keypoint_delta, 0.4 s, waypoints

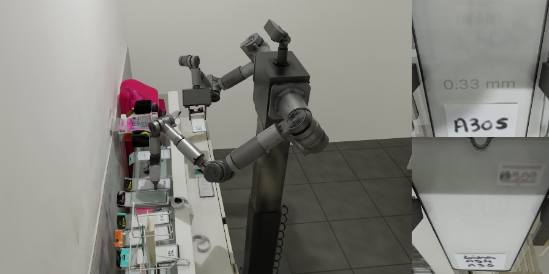R -44 1100 1792, 3 94 -34, 100 0 10, 74. L -227 1182 1358, -5 100 0, -6 0 100, 74. Camera 1407, 0 56 83, 100 0 0

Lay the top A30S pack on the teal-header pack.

R500500500507500501494500499 L499464499500500495498501507
